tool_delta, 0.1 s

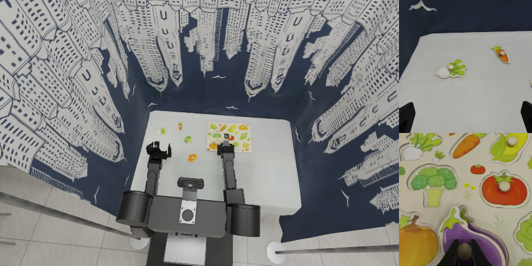R 175 1263 617, 0 71 70, 100 1 0, 11. L -218 1206 594, 8 33 94, 100 1 -9, 99. Camera 1294, 1 87 49, 100 -1 0

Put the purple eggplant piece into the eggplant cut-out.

R504501503500501501489
